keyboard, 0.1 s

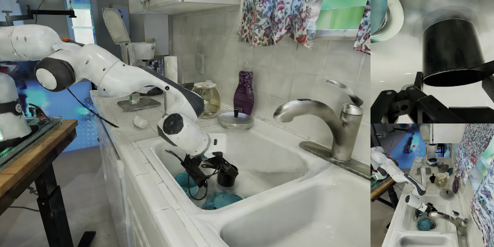R 165 484 772, 59 69 41, -48 -11 87, 76. Camera 367, 0 36 93, 100 0 0

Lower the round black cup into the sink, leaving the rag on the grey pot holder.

> x40
